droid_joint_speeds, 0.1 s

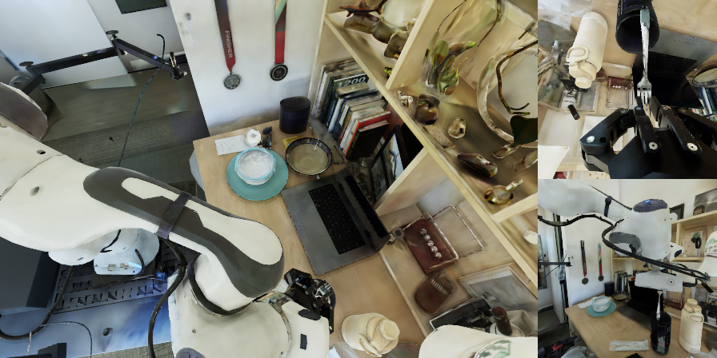R joints 1 -4 -37 -125 51 136 -94, 548 -280 348, 64 23 -73, -36 93 -2, 20. Camera 415 -328 954, 9 50 -86, 98 -18 0

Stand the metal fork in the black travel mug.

[-0.03, 0.09, -0.03, 0.10, 0.09, -0.09, -0.02, 1.00]
